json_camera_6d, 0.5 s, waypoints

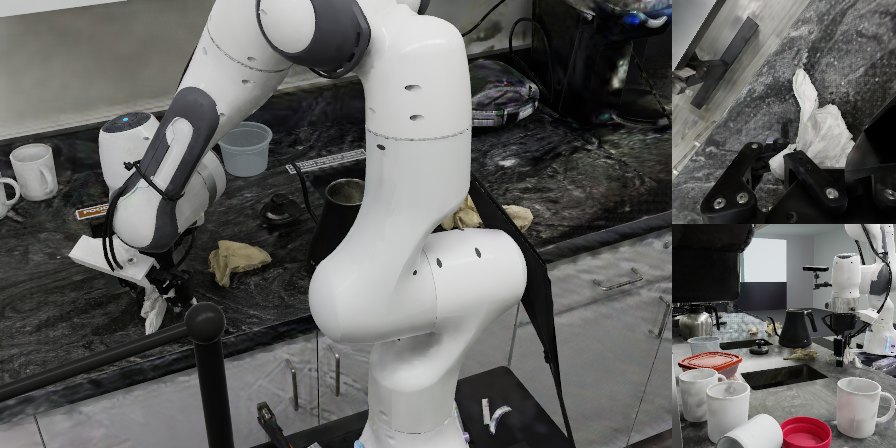R -285 140 1270, 0 82 57, -89 -26 37, 61. Camera 864, 0 -82 -58
{"arm": {"position": [-0.285, 0.140, 1.270], "rotation": [-0.454, 0.513, -0.728, -0.891, -0.258, 0.373], "gripper": 0.061}}

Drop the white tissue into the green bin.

{"arm": {"position": [-0.295, 0.096, 1.263], "rotation": [-0.452, 0.508, -0.733, -0.892, -0.260, 0.371], "gripper": 0.021}}
